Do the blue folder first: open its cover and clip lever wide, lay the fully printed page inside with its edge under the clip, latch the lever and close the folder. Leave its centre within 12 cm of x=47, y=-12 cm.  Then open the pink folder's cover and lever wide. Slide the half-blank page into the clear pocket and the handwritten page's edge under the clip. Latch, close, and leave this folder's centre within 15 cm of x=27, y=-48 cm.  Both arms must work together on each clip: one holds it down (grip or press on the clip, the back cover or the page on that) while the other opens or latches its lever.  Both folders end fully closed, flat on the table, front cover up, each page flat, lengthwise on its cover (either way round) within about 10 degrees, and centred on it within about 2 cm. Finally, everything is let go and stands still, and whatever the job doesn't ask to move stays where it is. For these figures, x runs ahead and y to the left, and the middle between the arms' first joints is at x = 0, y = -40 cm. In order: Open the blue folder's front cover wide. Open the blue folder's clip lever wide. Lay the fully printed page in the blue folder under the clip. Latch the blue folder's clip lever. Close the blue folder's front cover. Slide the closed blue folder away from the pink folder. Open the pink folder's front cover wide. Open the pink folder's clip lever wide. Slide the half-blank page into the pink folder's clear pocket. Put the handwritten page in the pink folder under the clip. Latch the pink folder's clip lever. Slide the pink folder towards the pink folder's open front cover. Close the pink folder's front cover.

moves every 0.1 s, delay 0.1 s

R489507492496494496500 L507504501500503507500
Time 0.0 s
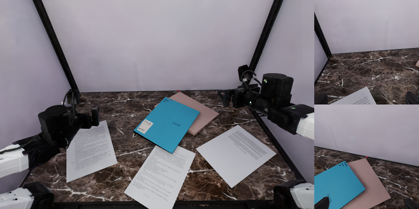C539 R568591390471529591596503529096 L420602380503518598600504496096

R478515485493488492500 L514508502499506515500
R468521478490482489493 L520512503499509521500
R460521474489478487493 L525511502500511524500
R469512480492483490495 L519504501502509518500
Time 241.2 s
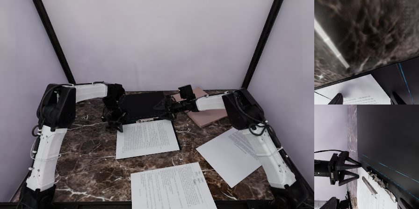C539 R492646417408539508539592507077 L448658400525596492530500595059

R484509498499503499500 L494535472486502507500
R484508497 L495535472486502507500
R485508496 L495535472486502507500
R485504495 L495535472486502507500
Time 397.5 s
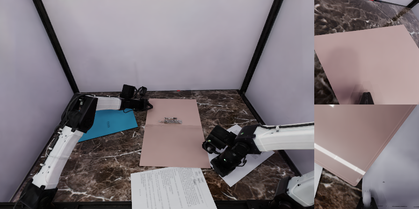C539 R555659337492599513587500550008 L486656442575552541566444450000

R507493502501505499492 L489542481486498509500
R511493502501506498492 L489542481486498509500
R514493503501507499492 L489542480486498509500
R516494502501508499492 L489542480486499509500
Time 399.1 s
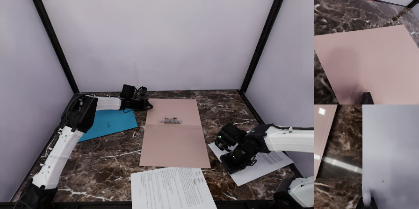C539 R566658338497599515595498532008 L486656442575552541566444450000

R502495500 L489542480486499509500
R501495500 L489542480486499509500
R501495500 L489542480486498509500
R501495501 L489542480486499509500
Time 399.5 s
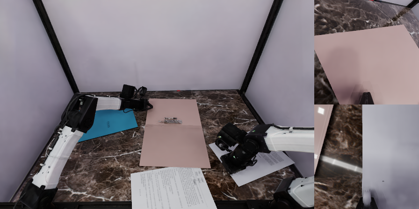C539 R567658338498599514595498531008 L486656442575552541566444450000

R500496501 L489542480486498509500
R500498501 L489542480486498509500
R499498501 L489542480486499509500
R498499502 L489542480486498509500
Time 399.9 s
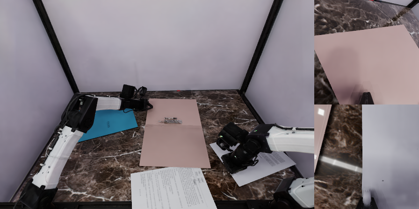C539 R567657338498599515595498530008 L486656442575552541566444450000

R498498502 L489542480486498509500
R498498502 L489542480486498509500
R498498502 L489542480486499509500
R498498502 L489542480486499509500
R498499502 L489542480486498509500
R498499502 L489542480486498509500
R498499502 L489542480486499509500
R498499502 L489542480486499509500
R499499501 L489542480486498509500
L489542480486498509500
L489542480486498509500
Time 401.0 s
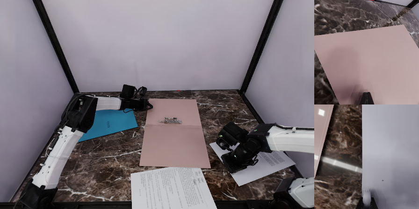C539 R567657338497599515595498530008 L486656442575552541566444450000

L489542480486499509500
R500490501 L489543480486499509500
R501480501 L489542480486498509500
R501471501 L489542480486498509500
R502468500 L489542480486499509500
R499470499498502500492 L489542480486498509500
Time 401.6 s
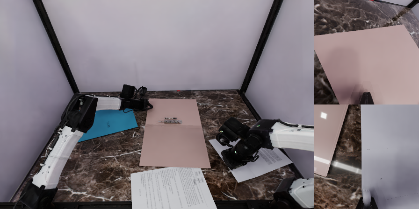C539 R566650340495598517596499530008 L486656442575552541566444450000

R495473500496503499492 L489542480486498509500
R485480506495507501492 L489542480486499509500
R475487511495510503492 L489542480486499509500
R468498515494513504492 L489542480486498509500
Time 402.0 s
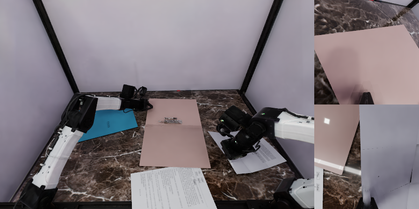C539 R562640344494598519597501525008 L486656442575552541566444450000

R464504517494514506492 L489542480486498509500
R468504515495512506492 L489542480486499509500
R465504518497513508492 L489542480486499509500
R462504520498513509492 L489542480486498509500
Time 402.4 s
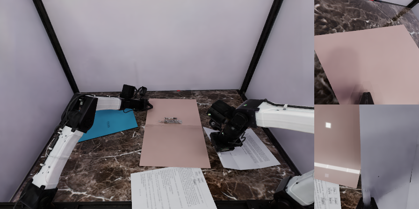C539 R554640350494599516599504513008 L486656442575552541566444450000

R462505520498512509492 L489542480486498509500
R459506521499511510492 L489542480486498509500
R457505521499510510492 L489542480486499509500
R462503517499508510492 L489542480486499509500
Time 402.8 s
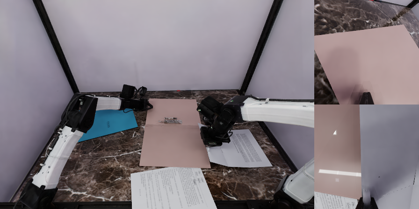C539 R545641357490598516599510500008 L486656442575552541566444450000

R458503516499507511492 L489542480486498509500
R456503514499506512492 L489542480486498509500
R458503510499504510492 L489542481486498509500
R453503507499502512492 L489542480486499509500
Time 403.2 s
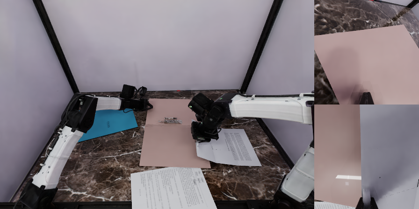C539 R535641363483597518598518493008 L486656442575552541566444450000

R451504504499501513492 L489542480486499509500
R451504503499500513492 L489542480486499509500
R447504502499499514492 L489542480486498509500
R445504502500499515492 L489542480486499509500
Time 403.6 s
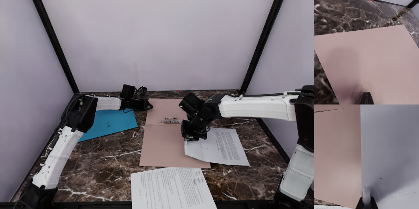C539 R523642366475595519596527491008 L486656442575552541566444450000

R448503501500499515492 L489542480486498509500
R446503501500499515492 L489542480486498509500
R444502502500499516492 L489542480486498509500
R446501502500499515492 L489542481486498509500
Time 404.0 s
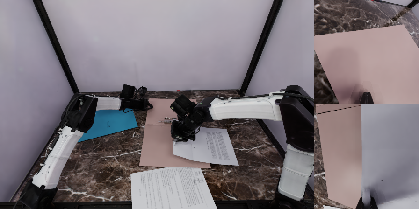C539 R510643367465592520592537491008 L486656442575552541566444450000

R444502501500499516492 L489542480486499509500
R444502501500499516492 L489542480486499509500
R448501501500498515492 L489542481486498509500
R447502501500498515492 L489542480486498509500
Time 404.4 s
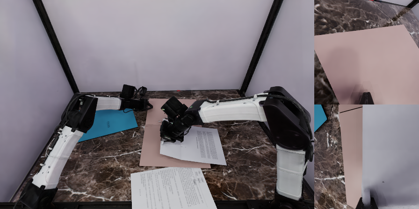C539 R497645368455587521588547491008 L486656442575552541566444450000

R445501500500498515492 L489542480486499509500
R449501500500498513492 L489542480486499509500
R446502498500498513492 L489542480486499509500
R446502498500498513492 L489542480486499509500
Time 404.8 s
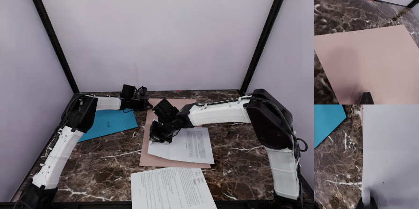C539 R484646370447582522582556491008 L486656442575552541566444450000

R452502498500498513492 L489542480486498509500
R450503498501498513492 L489542481486498509500
R449503497500498514492 L489542480486499509500
R452501498501497513492 L489542480486499509500
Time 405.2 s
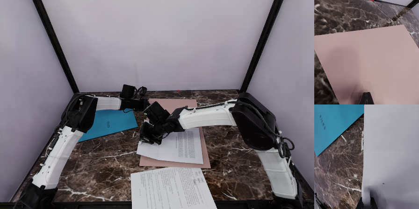C539 R472647371440577523577563491008 L486656442575552541566444450000

R450501497501497513492 L489542481486498509500
R449502497501497513492 L489542480486499509500
R453500497501497513492 L489542480486499509500
R451502496500497513492 L489542480486499509500
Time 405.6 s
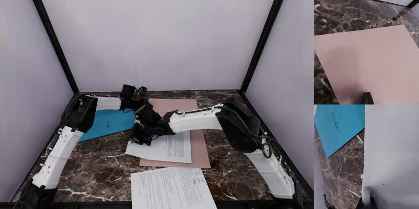C539 R459648373433570524571570492008 L486656442575552541566444450000

R455503494500497512492 L489542480486498509500
R455501496500497512492 L489542480486498509500
R466501494500497510492 L489542480486499509500
R471501493500497509492 L489542480486499509500
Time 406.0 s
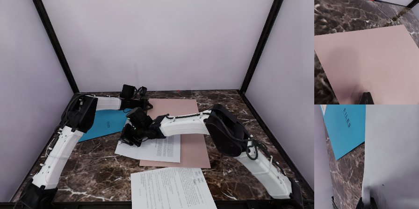C539 R448650374427564524565576492008 L486656442575552541566444450000

R474500493500497508492 L489542480486498509500
R473499494501497508492 L489542481486498509500
R474500493501497507492 L489542480486498509500
R478502491500496506492 L489542480486499509500
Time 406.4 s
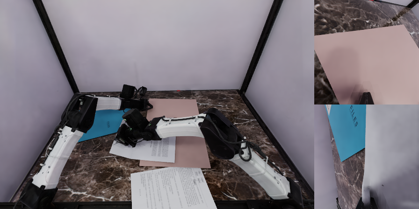C539 R442650375425561525561579492008 L486656442575552541566444450000

R480502492500497506492 L489542480486499509500
R482502492500497506492 L489542480486498509500
R482502492500497505492 L489542480486498509500
R481502492501496505492 L489542480486499509500
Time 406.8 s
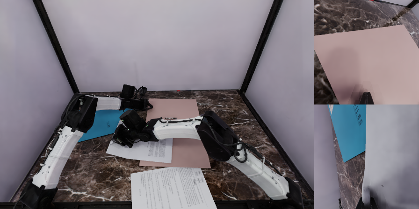C539 R439650375423559525559580492008 L486656442575552541566444450000

R484501491501496505492 L489542480486499509500
R488503490500496504492 L489542480486499509500
R491504490500496503492 L489542481486498509500
R492503491500496503492 L489542480486498509500
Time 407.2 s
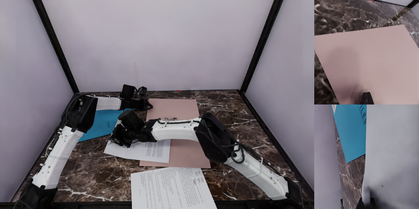C539 R436650375422557525557582493008 L486656442575552541566444450000

R492503491500496503492 L489542480486498509500
R491503491500496503492 L489543480486498509500
R492503491500497502492 L489542480486498509500
R494502493500498502492 L489542480486499509500
R496499496 L489542481486498509500
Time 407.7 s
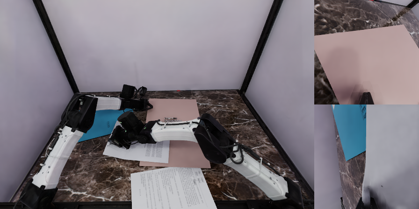C539 R435651373421556523557582493008 L486656442575552541566444450000

R498495500 L489542480486498509500
R500496503 L489542480486499508500
R502498503 L489542480486498509500
R502499503 L489542480486498509500
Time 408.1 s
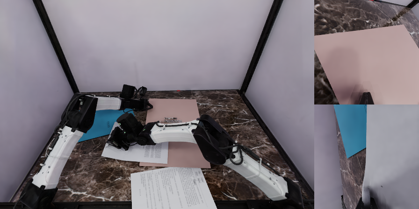C539 R434651372419555522555583494008 L486656442575552541566444450000

R502499502 L489542480486499509500
R502499502 L489542480486499509500
R502499502 L489542480486499509500
R502499502 L489542480486498509500
R502499502 L489542480486498509500
R502499502 L489542480486499509500
R502499502 L489542481486499509500
R501499501 L489542480486498509500
L489542480486499509500
R508501499500500498492 L489542480486498509500
R516503498500500496492 L489542480486499509500
R523505497500499495492 L489542480486499509500
R524494499501499496492 L489542480486499509500
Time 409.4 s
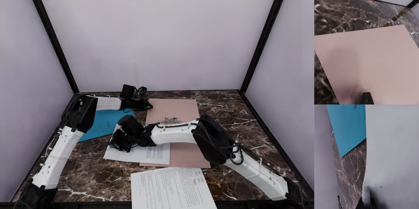C539 R436656371422559521559581493008 L486656442575552541566444450000

R523483502502500498492 L489542480486499509500
R525485504503500497492 L489542480486498509500
R525487503503499496492 L489542480486499509500
R526488503503499496492 L489542480486499509500
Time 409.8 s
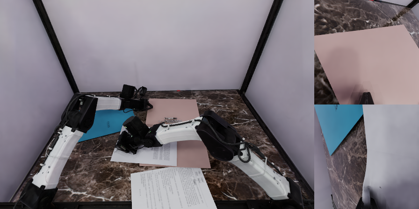C539 R444657369425563520563577491008 L486656442575552541566444450000

R527490503503499495492 L489542480486499509500
R529490502503499494492 L489542481486498509500
R530491502502499492492 L489542480486498509500
R532493501502499491492 L489542480486499509500
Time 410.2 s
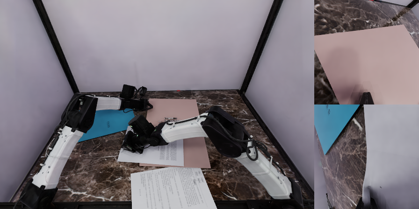C539 R451657369428567520567574491008 L486656442575552541566444450000

R534494501502499490492 L489543480486499509500
R536495501502499490492 L489542480486498509500
R537496501502499490492 L489542480486498509500
R537497501502499489492 L489542480486499509500
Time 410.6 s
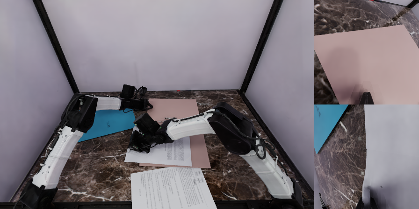C539 R460657368434572519572569491008 L486656442575552541566444450000

R536498501502499489492 L489542480486499509500
R532498501502499490492 L489542480486499509500
R530500500502499490492 L489542480486498509500
R525502501501500491492 L489542480486498509500
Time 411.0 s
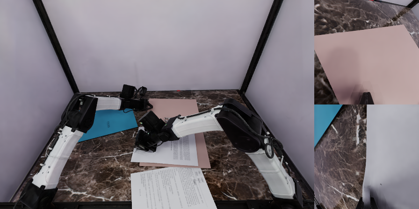C539 R467656368438576519576564492008 L486656442575552541566444450000

R524503501501500491492 L489542480486498509500
R522503501501500492492 L489542480486499509500
R523502500501500492492 L489542480486499509500
R523502500501500492492 L489542480486498509500
